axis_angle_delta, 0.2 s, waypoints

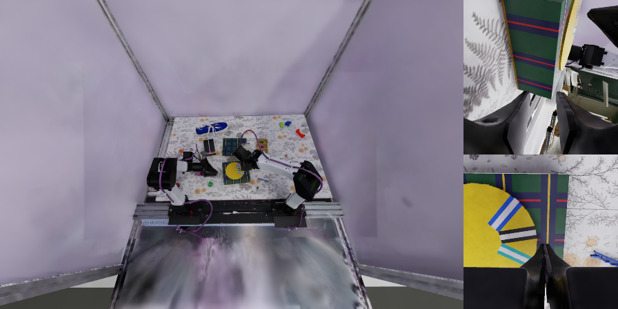R 244 -61 89, 48 6 -88, 13 -99 1, 0. L 223 135 59, 12 -94 -31, 5 -31 95, 26. Camera -169 10 958, 50 2 -86, 0 -100 -2

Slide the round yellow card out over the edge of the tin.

right position: 0.3 -0.1 -0.5; rotation: -0.17 -0.66 -0.73 0.5; gripper: 0.0
left position: 0.1 -0.5 0.0; rotation: 1.00 -0.08 0.01 0.3
